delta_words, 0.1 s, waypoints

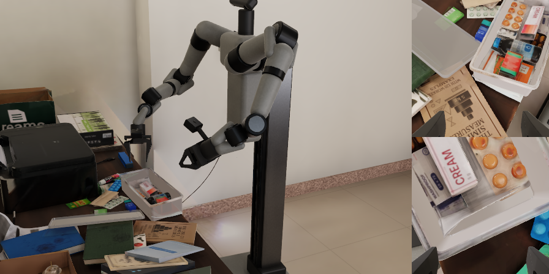R -260 726 1739, 3 90 -43, -100 -2 -9, 58. L -55 582 1378, -66 58 48, 59 0 81, 49. Base. Camera 832, 0 34 94, 100 0 0

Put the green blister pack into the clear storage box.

R left 11 away 30 tipnear 1 cw 12 open 1 L right 0 tipaway 0 open 1 B500500500
